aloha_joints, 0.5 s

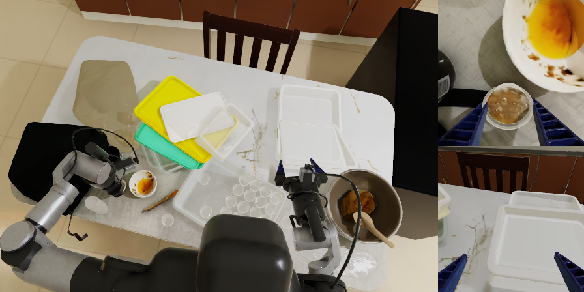R joints 9 -20 5 -135 -10 41 -82, 441 -224 173, 95 14 -28, 16 -99 3, 103. L joints -17 76 -24 -96 76 69 122, 325 411 25, 9 -10 -99, -77 -64 0, 53. Camera 38 22 1218, 38 2 -92, 10 -99 2
[-0.291, 1.321, -0.415, -1.682, 1.324, 1.208, 2.135, 0.52, 0.165, -0.355, 0.082, -2.351, -0.174, 0.718, -1.428, 1.00]

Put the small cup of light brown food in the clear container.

[-0.309, 1.446, -0.330, -1.857, 1.422, 1.309, 2.006, 0.49, 0.165, -0.355, 0.082, -2.351, -0.174, 0.718, -1.428, 1.00]
